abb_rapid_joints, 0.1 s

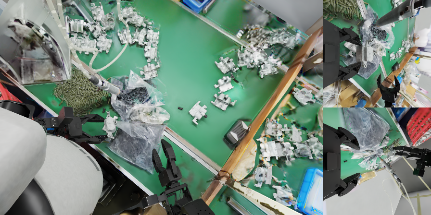R joints 2 -80 61 -111 32 -20 -30, 237 -159 145, 50 82 -29, 56 -4 83, 88. L joints 52 46 -22 -146 28 28 14, 155 53 118, 51 -55 -67, -54 -80 24, 66. Camera 245 -175 915, 16 12 -98, 61 -80 0
T_ROB_R: MoveAbsJ [1.7,-80.4,61.4,-111.1,31.6,-20.5,-30.2], vmax, fine, tool0;
T_ROB_R: g_MoveTo 88.3;
T_ROB_L: MoveAbsJ [51.9,45.9,-21.8,-145.6,27.7,27.7,14.1], vmax, fine, tool0;
T_ROB_L: g_MoveTo 66.2;

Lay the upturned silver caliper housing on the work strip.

T_ROB_R: MoveAbsJ [-2.2,-78.3,60.6,-103.8,40.1,-34.5,-30.8], vmax, fine, tool0;
T_ROB_R: g_MoveTo 88.0;
T_ROB_L: MoveAbsJ [35.9,42.4,-29.7,-145.1,29.4,39.8,6.3], vmax, fine, tool0;
T_ROB_L: g_MoveTo 25.7;
